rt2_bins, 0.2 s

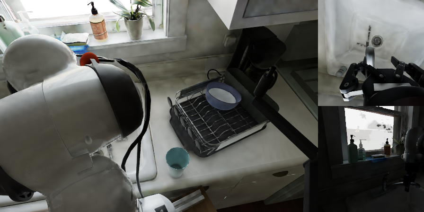R 519 50 131, 0 1 -100, -5 100 1, 88. Camera -81 -51 835, 57 -25 -78, -40 -92 0

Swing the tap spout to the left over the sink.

0 133 150 128 128 129 99 0
